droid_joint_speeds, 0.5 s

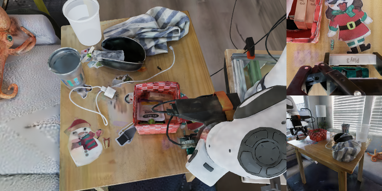R joints -11 -26 55 -145 4 120 -63, 310 223 25, 5 -34 -94, -98 -18 1, 75. Camera 452 415 660, 3 -45 -89, -100 -5 -1

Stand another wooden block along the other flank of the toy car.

[-0.03, 0.03, 0.05, 0.01, -0.01, 0.02, 0.04, 0.61]
